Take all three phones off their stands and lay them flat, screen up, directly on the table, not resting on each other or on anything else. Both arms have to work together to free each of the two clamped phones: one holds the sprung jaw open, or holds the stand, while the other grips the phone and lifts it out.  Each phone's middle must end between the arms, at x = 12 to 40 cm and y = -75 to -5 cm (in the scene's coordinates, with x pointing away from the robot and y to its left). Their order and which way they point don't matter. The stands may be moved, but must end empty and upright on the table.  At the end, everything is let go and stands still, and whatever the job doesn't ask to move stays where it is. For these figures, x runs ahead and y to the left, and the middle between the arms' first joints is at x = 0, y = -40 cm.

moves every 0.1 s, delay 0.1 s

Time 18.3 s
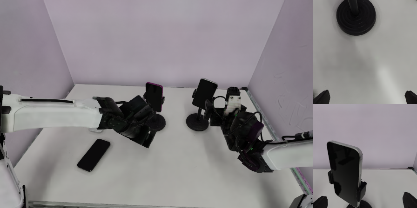C540 R558603379499500600600504501094 L484632362522584549587505452095

R502508498500479500500 L543470521522497491500
R500508497500483500500 L535472519519497491500
R497506496500481501460 L536470518520498491500
R495507497500479500460 L537468520521498490500
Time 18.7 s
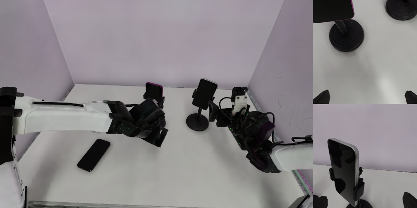C540 R560604380483500599599503517088 L496628363527575560587508451095

R501509498500478500467 L543465522524498490500
R501509498500477500493 L547463523525499489500
R497508496500475500495 L547462523526500490500
R495507495501475499500 L543460524526500489500
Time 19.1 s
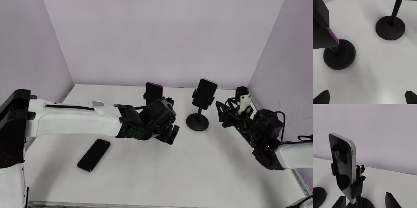C540 R562605381471502596596503529049 L506624366532565569587509451095

R494509495501474499500 L542457526526500489500
R495509496501473499500 L542456526527500489500
R495506496502474499500 L540455525526499488500
R495500497503474499500 L540455523526499488500
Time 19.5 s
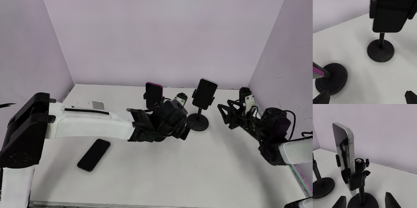C540 R565610382451505587587504549048 L520617372539547579585513450095

R494494498505474499500 L539455522526499488500
R495493498506475499500 L538454521525499488500
R497496497506477498500 L533456519523499489500
R497498496505479498500 L527459516520499490500
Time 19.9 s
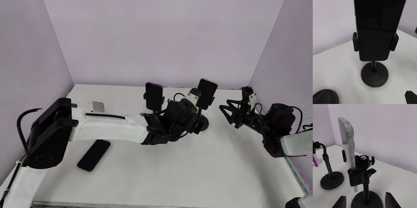C540 R566611383435506576576505565048 L533611377544529585585517450095

R497498496505482498500 L521462513518499490500
R498497496505484499500 L516466510515499491500
R498499496504487499500 L512470508513498492500
R499500497503489499500 L509473507511498493500
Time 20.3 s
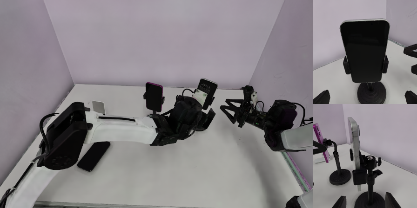C540 R566611383425505566566503575048 L540606380547516587585519450095

R500499498504491499500 L508475507510498493500
R501499498504494499500 L504479505508498493500
R503502500503491499500 L501482504507497494500
R505503501503488498500 L499484503505497494500
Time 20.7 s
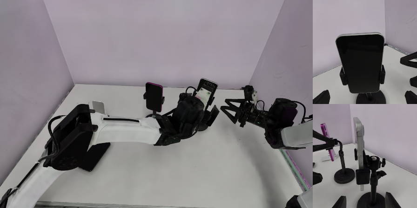C540 R566611383421505561561502579048 L543603381548511587585520451095

R507504503503485498500 L499485503505497495500
R505505501502486498500 L499485503504497495500
R502506496500489499500 L499486502504498495500
R499507494499493499500 L498487502504498495500
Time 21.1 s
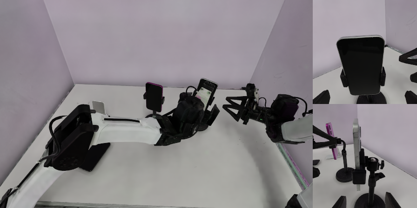C540 R568610385416504554554499584048 L543602381548509587585521451095

R500506495499495499500 L499490501503499496500
R501506497499497500500 L499494500502499497500
R502505498
R502504500
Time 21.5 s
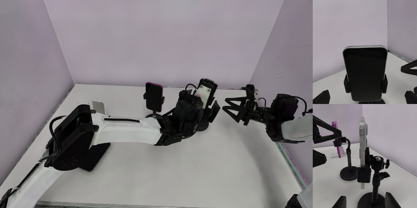C540 R567611384413505549549499587048 L543599382546503589587518454095

R502502500 L500503500
L501504500
R500498501 L500504500
R500498501 L501504500
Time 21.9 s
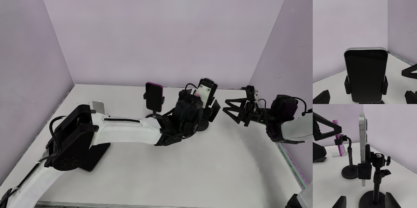C540 R567613383412505548548501588048 L543598382546503589587518454095

R500498501 L500504500
L500504500
L500504500
L500504500
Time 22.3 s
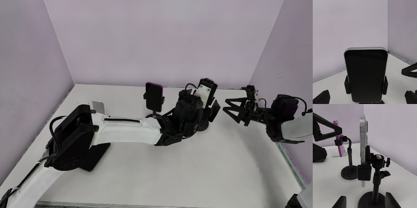C540 R567612383412504548548499588048 L543598382546503589587518454095

L500504500
L500504500
L505501510500501500500
L510498521500501498500
L515494530501501497500
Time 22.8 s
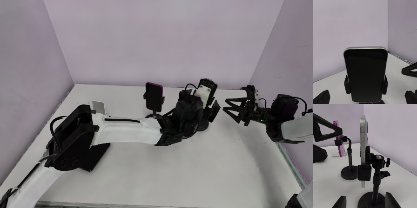C540 R567612384412504548548499588048 L543599382546503589587518454095

L517489537502502495500
L511488536502502496500
L508489532502502496500
L504493519
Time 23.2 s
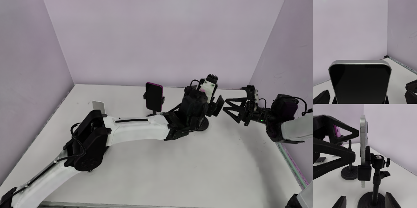C540 R567612384412504548548499588048 L549599390547500588587515454095

L503492509
L501493504
L500489503
R490501505499500499500 L499488503
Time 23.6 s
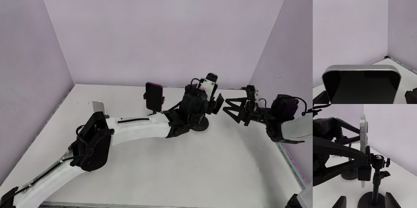C540 R567612384412504548548499588048 L550600394548500588587515453095

R479501509 L499488504
R470501515498501499500 L499489504501500498460
R464504517497502499500 L498492504500500498460
R470506517496503499500 L498497504500500499460
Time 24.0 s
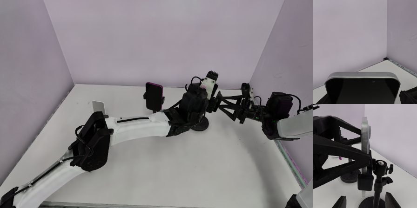C540 R563611385412504547547498588048 L551598394548499587587514452081

R477507516496504499500 L499499502500500500460
R488506512497504499500 L499499501500500500460
R494505507497503499500 L499499501500500500460
R498504504498502499500
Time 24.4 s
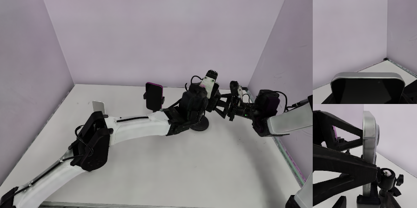C540 R555612390413506548548499588048 L551597394549499587587514452071

R498503502
R497501501
R497501501
R497501500
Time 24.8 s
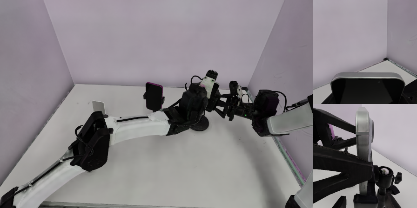C540 R555613390413507549549500587048 L550597395549499587587514452071

R498501500
R499500500500500500460
R499500500500500500460
R499500500501500500466
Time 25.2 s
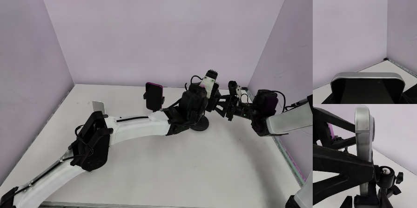C540 R555613391414507550550501587030 L550597395549499587587514452071

R499500499500499500476
R499499498500499500476
R499500498500499500476
R505502497 L490498509501495501490
R511504496499501500490 L480497518501490502490
R517507494498501500490 L470496526501487503490
R522509491497501500490 L461495533502485504490
R522509490497501500490 L460494533502487504490
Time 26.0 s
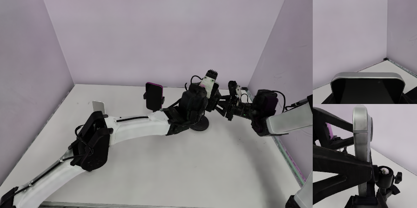C540 R555613391414507550550501586025 L551597395549499587586514452071

R523510490497501500490 L459494534501489504490
R520509491496502500490 L457493534500496505490
R518508492496502501490 L457492534500502505490
R518508492496503501490 L457492534500507505490
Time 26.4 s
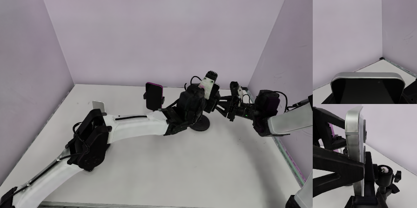C540 R556613390413507549549500587025 L551598394554499584584514447071

R519508494495504501490 L457490534500509505490
R520508496495504501490 L460490532499511505490
R521507498494505501490 L463491530499513505490
R517505501494505501490 L472492521499513504490
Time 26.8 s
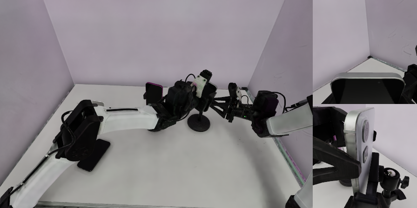C540 R554613389412507547546497589026 L549598393572502570569514429071

R512503504494505502490 L480493512498514503490
R505501507495505502490 L486493506498510502490
R498500509495504502490 L492494501498507501490
R494498511496503502490 L495493494498505500490
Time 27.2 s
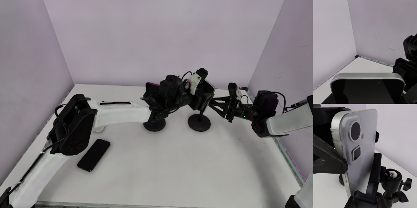C540 R554613389412507547547497588026 L549598392584505553552514416071

R492498511497503501490 L496492490498503499490
R494498510497503501490 L496483480
R496499508497503501490 L495472470501501496490
R498499506497502501490 L496466471502501495490
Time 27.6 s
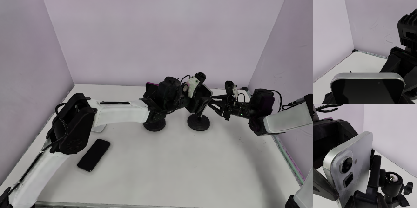C540 R551613391412507548548498588026 L547604392585511552550513414071

R500499505497502502490 L495460471502501493490
R501499503498502502490 L496452472504501491490
R501499503498502502490 L493450473504500491490
R501499503 L493448476505499490490
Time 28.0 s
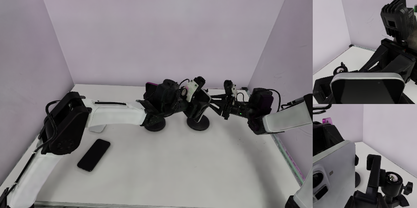C540 R551612392413507548548498588026 L545606386585516550548513413071

R501500502 L494448479505499489490
L495451481505499489490
L496453482505499490490
L496454482505499490490
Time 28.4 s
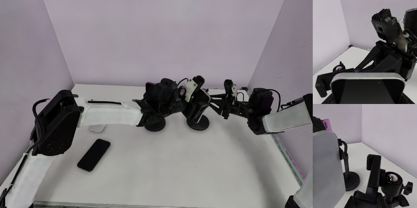C540 R551612392413507549549500587026 L543603383585516549548513413071

L496453482505499489490
L497453483505499489490
L498454485505499489490
L499455488505499489490
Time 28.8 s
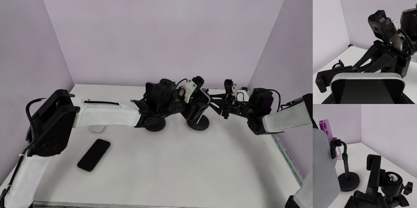C540 R551612393413507550550500587026 L542602381585516549548513413071

L499457489505499489490
L499458489505499489490
L499458489505499489490
L499459490505500490490
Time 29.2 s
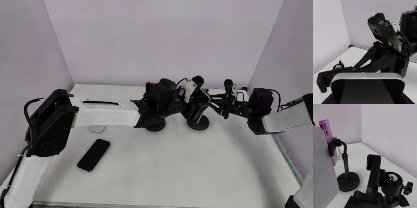C540 R551612393413507550550500587026 L542601380585516550548513413071

L500466493504500491490
L499480498502500494490
L500497502
L501509503
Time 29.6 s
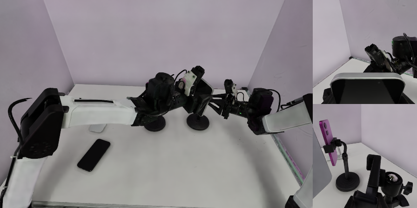C540 R551612393413507550550500587026 L541588377586504550550512414071

L502513503499500503490
L502513503499500503490
L502512502499500503490
L502512501
L502512501
L502512501
L502511501
L502511501
L502509501
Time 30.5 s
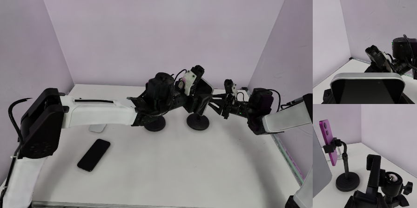C540 R551612393413507550550500587026 L542588377586504550550512414071

L501506501
hold
L500497500
L500496499
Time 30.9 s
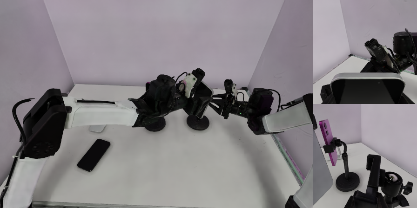C540 R551612393413507550550500587026 L542591377586506550550512414071

L500496499
L500496499
L500496500
L500496500
L500496500
L500496500
L500496500
R500501500500500499523 L493506495495498504490
R500501500500500499523 L487516491491497508490
R513498493500500500522 L480524488486495513490
R526493486 L475527484483494515490
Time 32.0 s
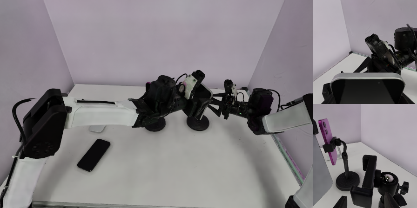C540 R551613392414507550550501587047 L541596377585512551550512414071

R528490484 L477515484485494511490
R536479482504499500500 L476511484485493511490
R536472479506498500500 L475513485485493511490
R531477479506497500500 L476515487486493511490
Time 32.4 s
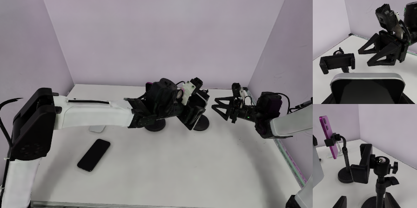C540 R560614389415509551552505585047 L536603373580530552552508415071

R520483484505497499500 L474520485483493513490
R507489490504496499500 L472524483481492515490
R501492493503496499500 L469526481479491517490
R501491495504498499500 L469524480479490518490
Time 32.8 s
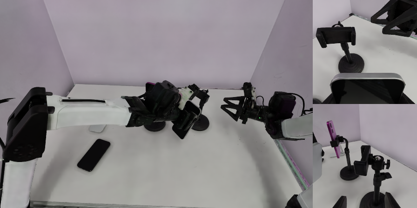C540 R566611385414508550551504586047 L530612370571549550556504417071

R502490497505498499500 L469518480480490517490
R502489497505499499500 L469518481480489518490
R503490498504499499500 L467524480479489519490
R503491499504500499500 L466532479478489521490
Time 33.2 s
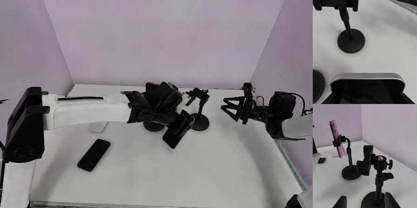C540 R565611384413508549549503587047 L524617365559567545561500421071

R502495500 L465542479477489523490
R501498501 L464551477475490525490
L462554475475490526490
L461551473474490526490
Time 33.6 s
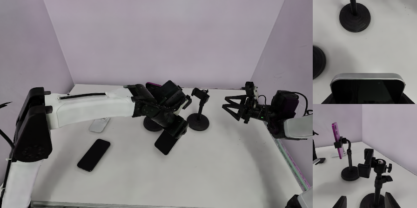C540 R566609383413507549549500587047 L518623362543582537568498426071

L461547472474490525490
L460544471474490525490
L458546469474490525490
L455547468473490526490
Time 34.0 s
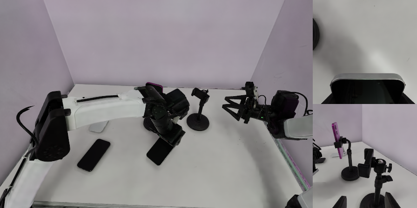C540 R566609383413507549549500587047 L512634357525594524573498432071

L459547471477491523490
L463543476481492519490
L468538481485493516490
L471532484487494513490
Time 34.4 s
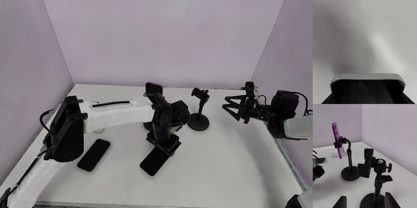C540 R566609383413507549549500587047 L507645352510599511576499435071

L472531487489494512490
L473531487489495511490
L475529489491495510490
L478526490492495509490
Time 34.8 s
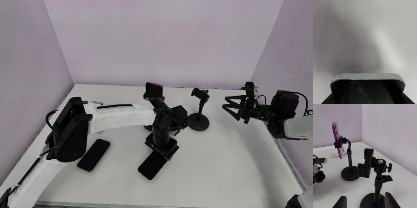C540 R566609383413507549549500587047 L505651351506600507577500436071

L479524491492496509490
L480524491492496509490
L479524490492496509490
L478523490492496508490
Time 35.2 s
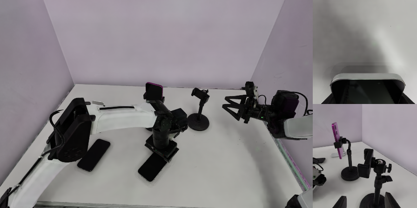C540 R566609384413507549549500587047 L505654351506600506577500436071

L478519490492496508490
L478516490493496508490
L479512491493496508490
L479512491493496508490
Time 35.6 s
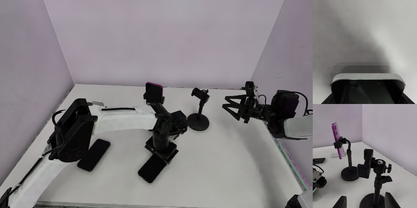C540 R566609384413507549549500587047 L505656351506600506577499436071

L478512490493496509490
L478512490493496509490
L479511490493496508490
L481510491494497508490
